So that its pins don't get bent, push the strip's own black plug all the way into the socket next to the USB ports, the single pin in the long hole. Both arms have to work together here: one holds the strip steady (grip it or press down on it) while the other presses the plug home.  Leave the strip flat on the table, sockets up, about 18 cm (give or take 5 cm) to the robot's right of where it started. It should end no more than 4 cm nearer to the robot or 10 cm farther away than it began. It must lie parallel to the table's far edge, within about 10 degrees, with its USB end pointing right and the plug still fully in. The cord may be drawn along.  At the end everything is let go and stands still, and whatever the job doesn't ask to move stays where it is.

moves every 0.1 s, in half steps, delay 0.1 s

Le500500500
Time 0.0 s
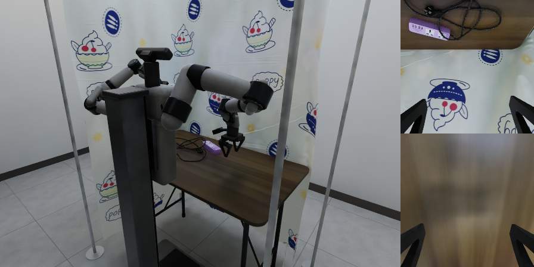C521 R539629521498600498565502576089e548541446 L455573588540581543424503565089e368573549

L501500507499496498500e501500502
L503500513496494495500e501502504
L503500519491490492500e502504506
L505498525489486491500e504504507
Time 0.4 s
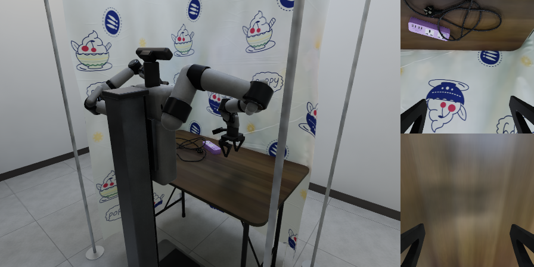C521 R539629521498600498565502576089e548541446 L455574589540582542422506562089e369573550

L506496532487482487500e505506509
L507498536484480487500e506506510
L506498542482478484500e507508512
L509498548480476483500e509510514
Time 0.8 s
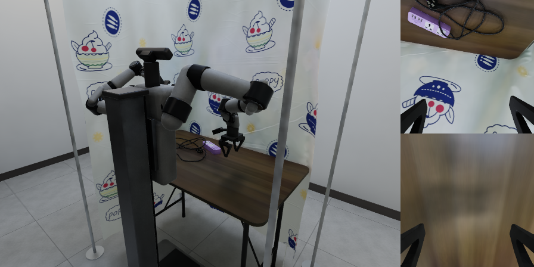C521 R539629521498600498565502576089e548541446 L456574595541583538416517552089e370574551

L510500549479476481500e510510515
L512500552476474481500e511510517
L514504554473472481500e513510518
L516506557473470481500e514510520
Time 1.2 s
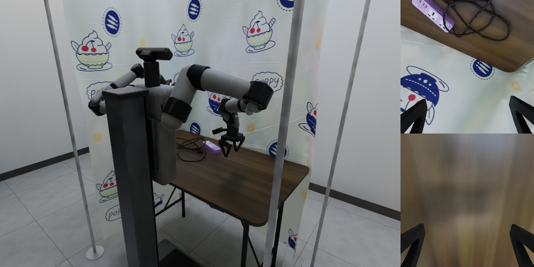C521 R539629521498600498565502576089e548541446 L458577604544585531412534532089e371576554

L519508557473470481500e515512521
L522512557473470481500e518512521
L523514556471470480500e519512523
L529518554469470482500e521510525
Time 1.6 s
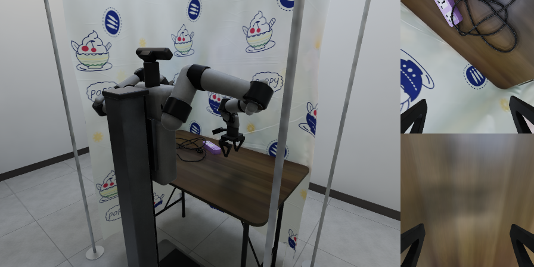C521 R539629521498600498565502576089e548541446 L462581615548585522412548504089e375578559

L532524551469470484500e525510526
L538526546470472486500e526508528
L543528539470472486500e527506527
L548532533470472489500e530504527
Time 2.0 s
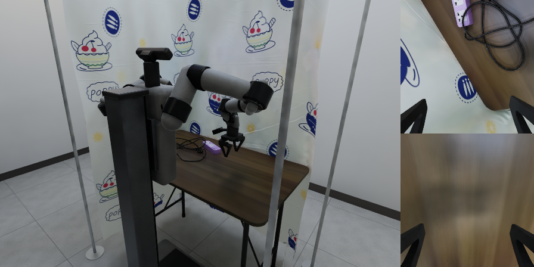C521 R539629521498600498565502576089e548541446 L469589624551585512419552474089e379579564

L553538526471474493500e533504527
L555540519472476497500e536502530
L557538512473478499500e537498529
L559538502474478501500e536496527
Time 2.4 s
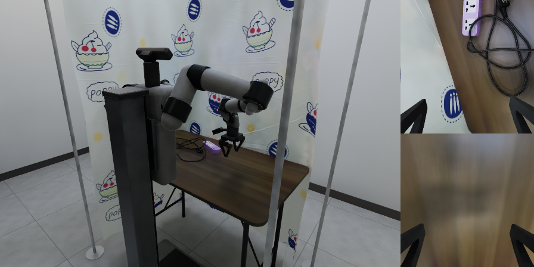C521 R539629521498600498565502576089e548541446 L478600627551586501426544449089e385580569

L560542494477480504500e537494526
L558542485481482508500e539490525
L556542479482484510500e539488525
L553538474486486512500e539486522
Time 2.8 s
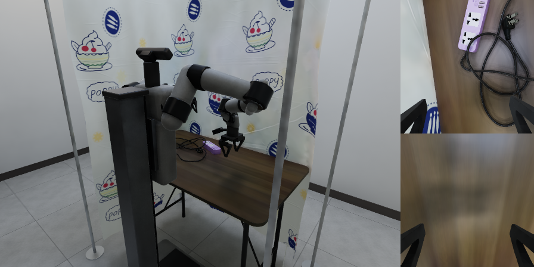C521 R539629521498600498565502576089e548541446 L489611624546588492432529432089e392579574

L548538470489486515500e539484522
L541538465493488516500e539482519
L536536465496488517500e537482516
L527534464497490518500e536480515
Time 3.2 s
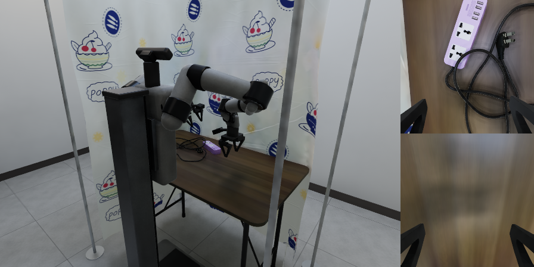C521 R539629521498600498565502576089e548541446 L496622616536592486436514424089e399576578

L522532464500492518500e534478513
L514528467505492519500e533478511
L508524470507494518500e530478511
L504522473507494518500e529478510
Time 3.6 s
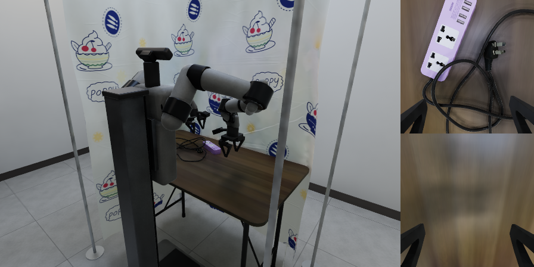C521 R539629521498600498565502576089e548541446 L498631607522597487439503421089e406572580

L498520478510494518500e528478508
L496516480511496517500e525480505
L494512484512498514500e522482505
L494510490510498512500e519482505
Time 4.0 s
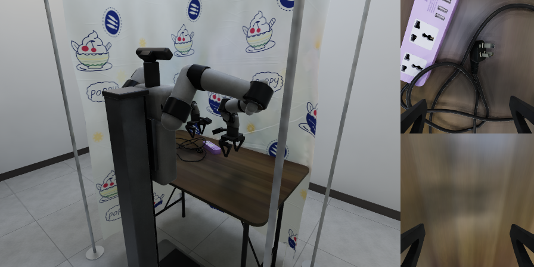C521 R539629521498600498565502576089e548541446 L496637601509599491442498419089e410568581

L492508494512498511500e517484504
L493504495511498509500e515486503
L497502497508498506500e511490501
L498500501508498504500e508492501
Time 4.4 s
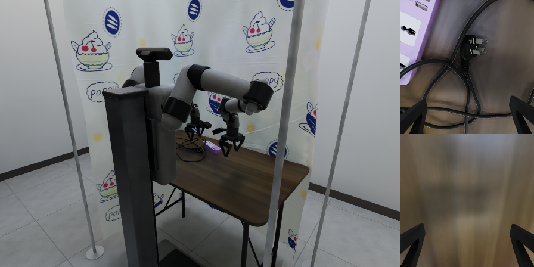C521 R539629521498600498565502576089e548541446 L493639599500600497443497418089e413566582

L501500502506500501500e506494501
L503498500e503496500
L504496502
L504496502
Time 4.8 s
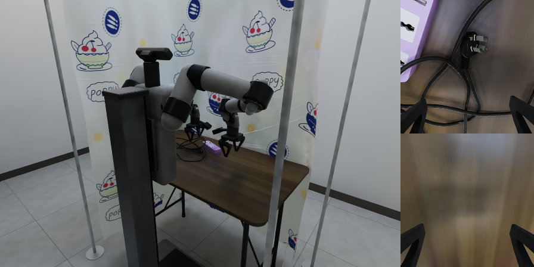C521 R539629521498600498565502576089e548541446 L493640599499600499444499417089e413565582

L506498501
L503498500
hold
hold
hold
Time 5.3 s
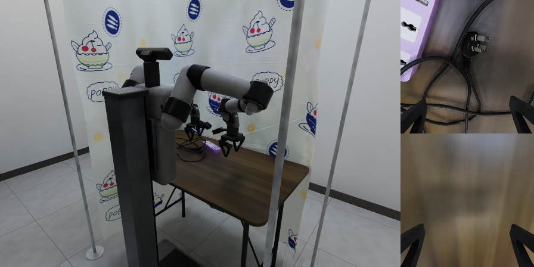C521 R539629521498600498565502576089e548541446 L493639599499600499444499417089e413565582

L503508497500500500460
L505518496500502500460
L508530491500502500460
L508540488500504500471
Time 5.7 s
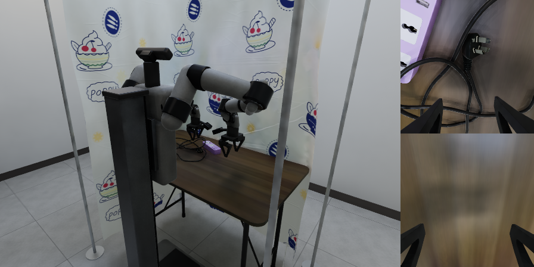C521 R539629521498600498565502576089e548541446 L494640599500600500443500417047e414565582

L507548484498504501487
L507548484
L508546488
L507542489500504500500
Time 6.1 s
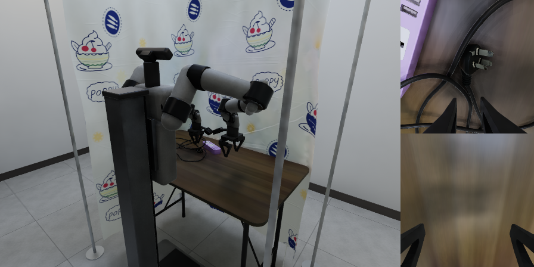C521 R539629521498600498565502576089e548541446 L495648598499600500443500418025e416570581

L504532492
L502526493
L503522497
L500524497
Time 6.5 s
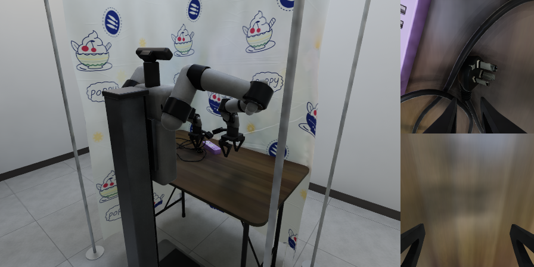C521 R539629521498600498565502576089e548541446 L496654597499600500441500419025e418573580

L500520497
L502514499
L503514500
L503516500
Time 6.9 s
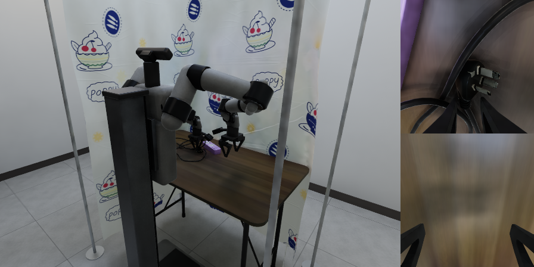C521 R539629521498600498565502576089e548541446 L496656596499600500441499419025e418575580

L502518499
L502514499
L502508499499500498475
L503504500499500498475
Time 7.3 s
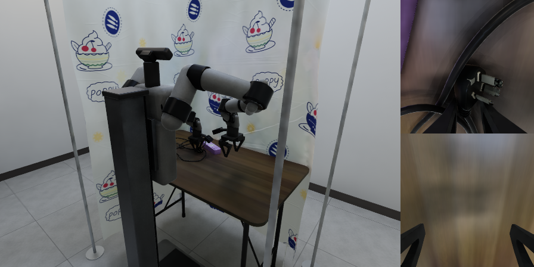C521 R539629521498600498565502576089e548541446 L495659596499600500441499419021e418576580

L500502500500500500484
L501502502500500500484
L500502500500500500484
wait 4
R496498511510492499463 L502488499
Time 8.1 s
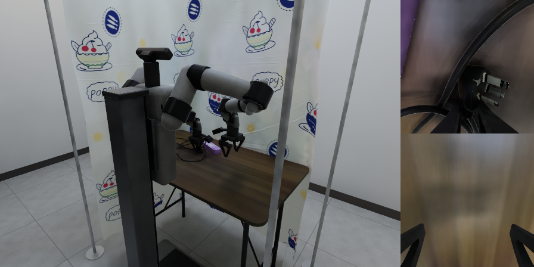C521 R539629521498600498565502576089e548541445 L496659596499600500441499419017e418576580

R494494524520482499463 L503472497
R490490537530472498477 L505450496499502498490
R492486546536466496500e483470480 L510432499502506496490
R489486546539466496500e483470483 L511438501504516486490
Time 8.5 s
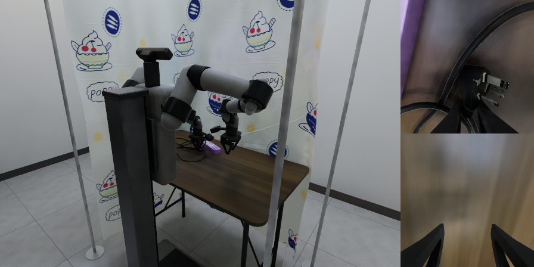C521 R537628527498599514552490585050e546539442 L497654595500600499439499421017e417574580

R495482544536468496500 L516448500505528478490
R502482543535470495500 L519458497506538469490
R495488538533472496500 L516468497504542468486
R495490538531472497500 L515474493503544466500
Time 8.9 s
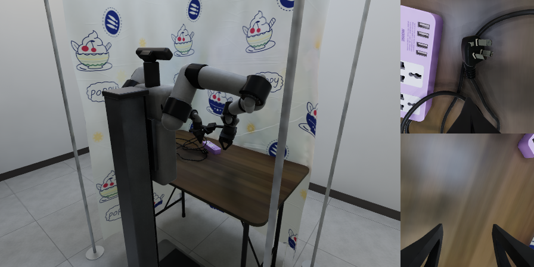C521 R533624537493591540529463588051e544536440 L503644593520598499422516440000e409569580

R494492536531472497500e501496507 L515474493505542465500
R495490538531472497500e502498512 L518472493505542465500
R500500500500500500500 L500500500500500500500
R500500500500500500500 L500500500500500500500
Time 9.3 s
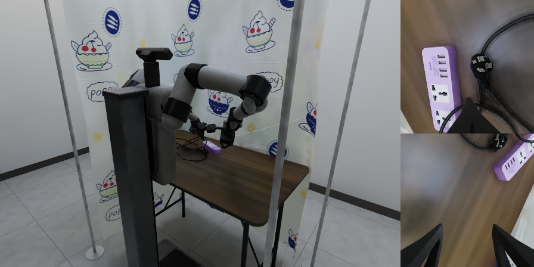C521 R533624541487585552517450585051e544536440 L506640592537593495415532458000e402567579

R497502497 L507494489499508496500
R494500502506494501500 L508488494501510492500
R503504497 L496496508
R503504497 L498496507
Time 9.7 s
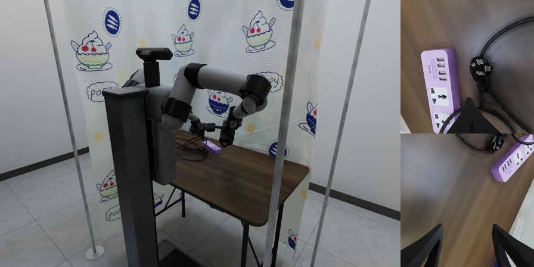C521 R532623542486584553516449585051e544536440 L506640591538592493414532460000e402567579

R503504497 L499496506
R503504497 L499496506
R503504497 L499494506
L500496503
hold
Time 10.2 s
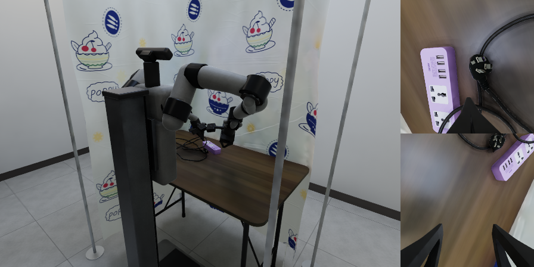C521 R532623542486584553516449585051e544536440 L506640591538592493414533460000e402567579

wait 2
L500498500501496504540
L500498500499492508540
L496494498498480520540
L498490491496472527520
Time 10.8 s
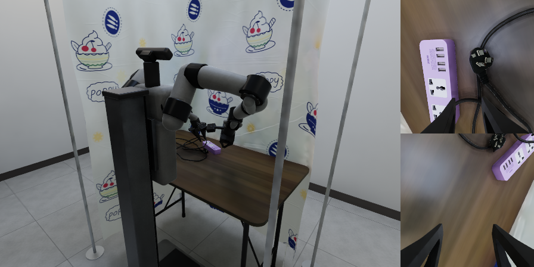C521 R532623542487584553516449585051e544536440 L505640594534594497415529455035e403567579

L500486484496466532506
L501484489497464534500
L502484490499466533500
L501486494497468531500
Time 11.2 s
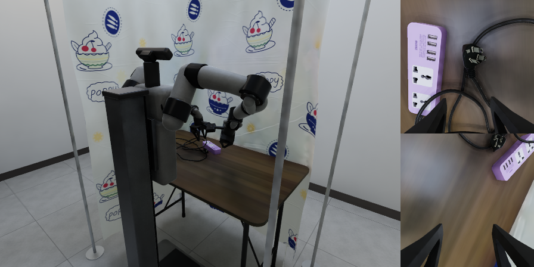C521 R532623542487584553516449585051e544536440 L503638592510599500427507432047e413566581

L501492494498478523500
L503492495500488513500
L501498494499496506500
L499502496
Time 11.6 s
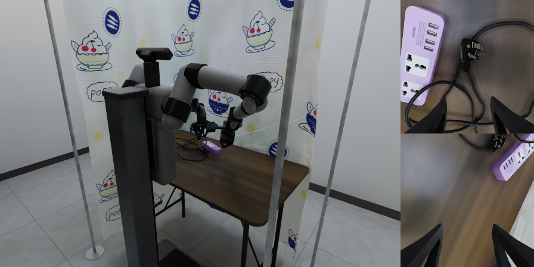C521 R532623542487584553516449585051e544536440 L503636592500600500434500425047e420565582

L499504496
L499502496
L499502496
L499502496
hold
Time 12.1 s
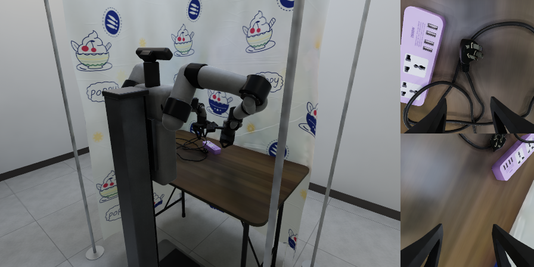C521 R532623542487584553516449585051e544536440 L503636592500600499434499425047e421565582

hold
hold
hold
L500506500502500499479
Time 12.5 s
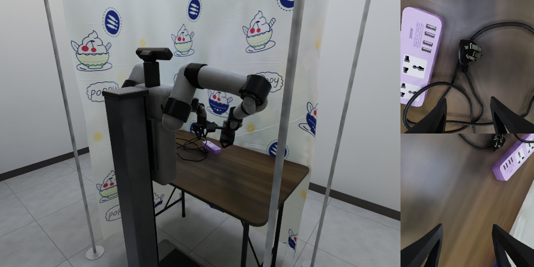C521 R532623542487584553516449585051e544536440 L503636591500600499434499425047e421565582

L500514500503500497479
L500536497509498492488
L501554494514500488500
L497568484511500488500
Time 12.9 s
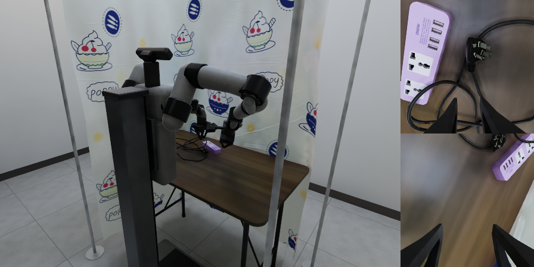C521 R532623542487584553516449585051e544536440 L504640593503600505435506424025e420567582

L500560487511500488500
L499542493508500491500
L501534492
L503528497502500496500
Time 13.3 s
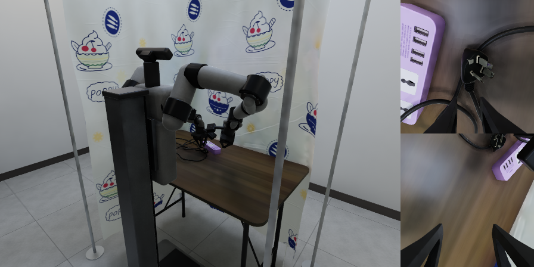C521 R532623542487584553516449585051e544536440 L503650591508599512435514425025e418575580

L506526501
L504518499
L507514499
L507514499
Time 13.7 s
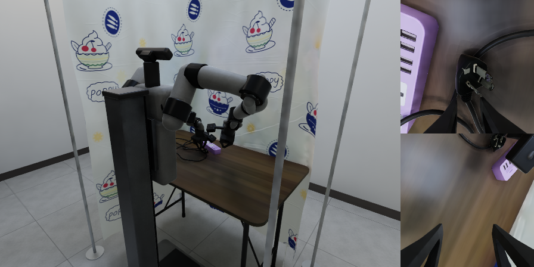C521 R532623542487584553516449585051e544536440 L503654591509599512436515425025e419577579

L507516499
L506516501
L507510502
L507508502
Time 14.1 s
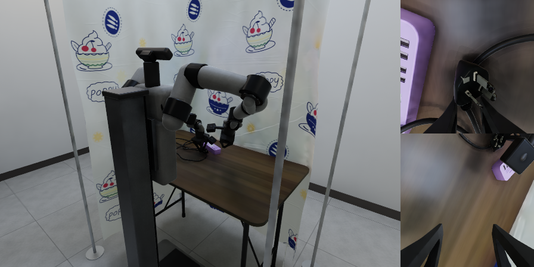C521 R532623542487584553516449585051e544536440 L503657591508599512436515425025e419579578

L508508504
L507506502502502496475
L506502501500502497475
L504500502500502497485
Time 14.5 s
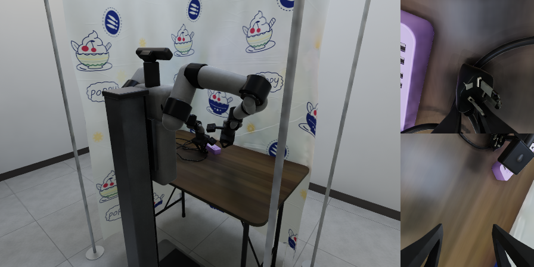C521 R532623542487584553516449585051e544536440 L504658591509599512435515425016e420580578

L504500502500502497485
L504498502500500497485
hold
hold
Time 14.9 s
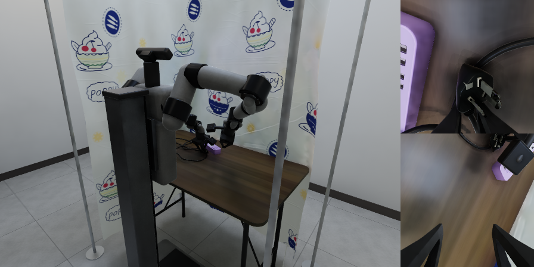C521 R532623542487584553516449585051e544536440 L504658591510599512435516425016e419580578

hold
hold
hold
L502492499
L502486499
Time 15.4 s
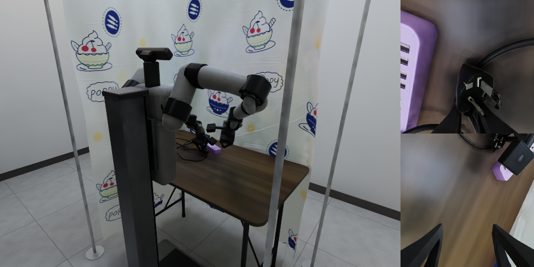C521 R532623542487584553516449585051e544536440 L504658591510599513435516425016e419580578

L500470500
L494458502
L493448504
L493450501
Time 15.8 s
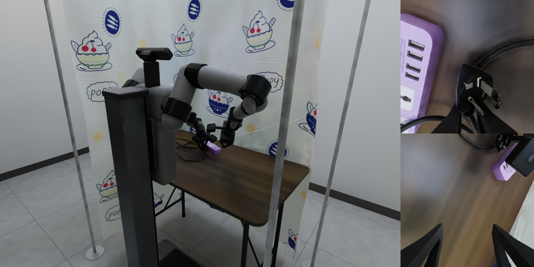C521 R532623542487584553516449585051e544536440 L505653591512598513435517426016e419578579

L493464501
L493476501
L492492499
L492498499
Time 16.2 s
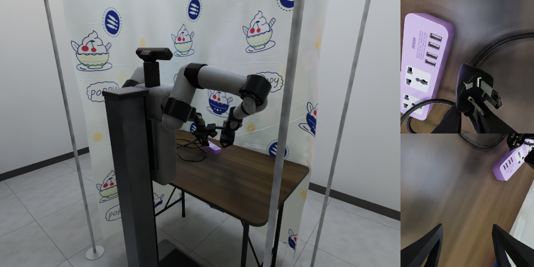C521 R532623542487584553516449585051e544536440 L506646592512598513435518426016e418574580

L492500499
L492500499
L492500499
L494500499
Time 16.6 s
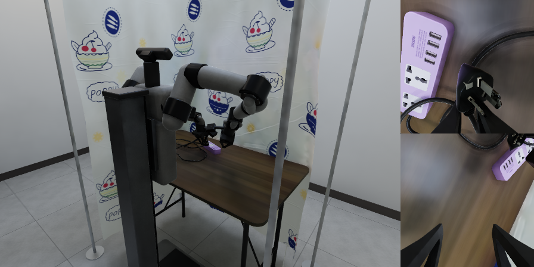C521 R532623542487584553516449585051e544536440 L505646592512598513435518426016e418573580

L496500498
hold
hold
hold
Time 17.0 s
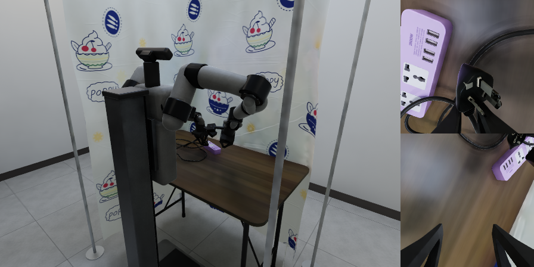C521 R532623542487584553516449585051e544536440 L504646591511599513436517425016e418573580

hold
R500498503503498500500 L502498499500504497490
R499498506506496501500 L504496499501508494490
R499496511511494501500 L509490498503518487490
R498494517517490502500 L514484498503524479490
R498492523521486500500 L516480500505528475490
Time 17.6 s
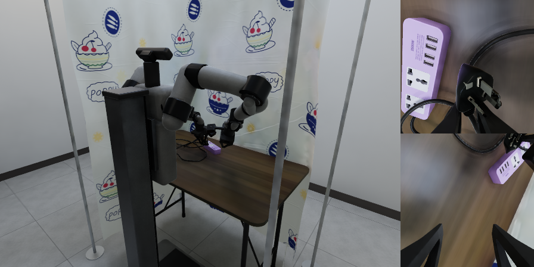C521 R531623543483580558513444582051e544537440 L506643590519597512429522433016e413572580

R498492523521486500500 L514480501504530473490
R494492524523486502500 L513480497504532473490
R493492526523484502500 L511478501504532473490
R493492526524484501500 L512480498504532473490
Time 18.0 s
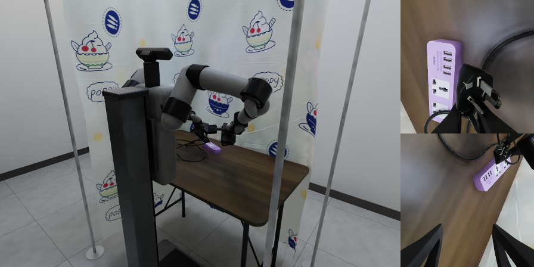C521 R531622547478572566506433574051e545539441 L509640590536593509422536449016e405570579

R493492526524484501500 L513478500504530473490
R491492526524484504500 L514478498504532473490
R493492526523486502500 L514478498504532473490
R492492525523486502500 L513480503504530473490
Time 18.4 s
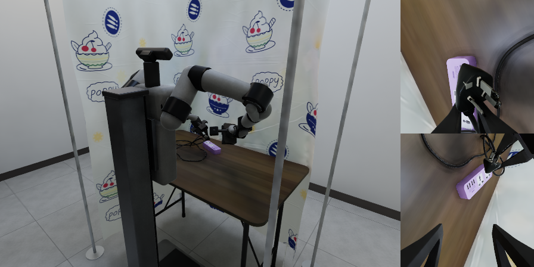C521 R531620551470560574500422563051e547543444 L512635588554584500420551468016e400567578

R489492525523484502500 L511482501504530473490
R492492525523484502500 L513480500504530473490
R491490526524484504500 L513478500505530472490
R491490526524484504500 L513478500505532472490
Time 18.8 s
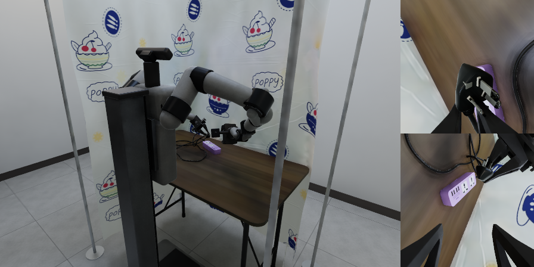C521 R530619555461548579494413550051e549548447 L515630587567573488426566486016e398567578

R489492527524486504500 L514480498504532473490
R485496528523486502500 L519480495504532473490
R482498531523484502500 L521480490503532472490
R480498532524484504500 L519484492503532472490
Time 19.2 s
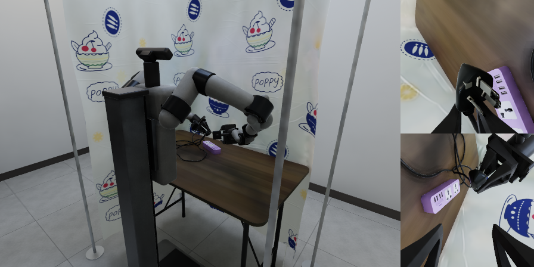C521 R528618560453535581491407535051e551555451 L517626587574562475437578505016e401570579

R480498535525484502500e500576518 L518486493503532472490
R477500535524484504500e496584517 L518486490500532472490
R475510529522486505500 L519484489500532472490
R460510531518486506500 L518486490501528476490
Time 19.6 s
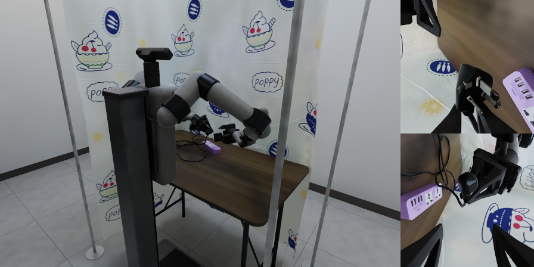C521 R526617566444521580488402517051e551567456 L519624586577549459455587520016e408577579

R474504537514490504500 L515488490500520482490
R480494529510494502500 L511490491498512488490
R484496521506498501500 L505494493496506493490
R486502517e486544499
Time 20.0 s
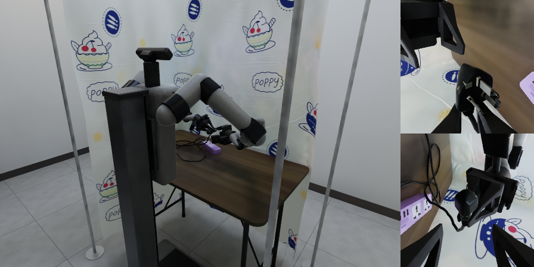C521 R522618571439514578489401509051e549577461 L522622585576542450466591525016e415582579

R485502520e483552498
R480502514
R475502511
R486496512e486534502
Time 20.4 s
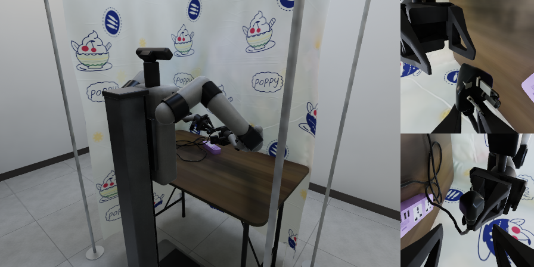C521 R521620574440514579489401510051e547584460 L522622585576541450468591525016e415582579

R490496513e482540500
R486498512
R480504507
R490496506
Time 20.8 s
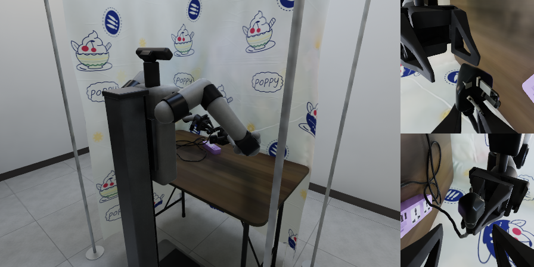C521 R519621576440514579489401509051e545589460 L522622585576540449468592525016e415583578

R494494505e491518502
R495496504e491518502
R494496502
R494498502
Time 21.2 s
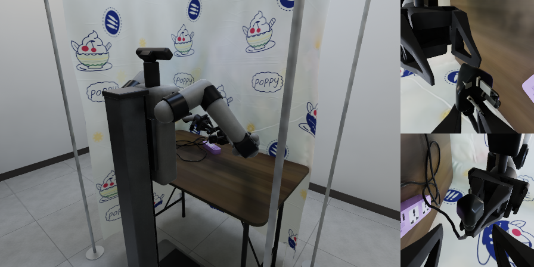C521 R519620576440514579489401509051e544591460 L522622585576540449468592524016e415583578

R498496501
hold
hold
hold
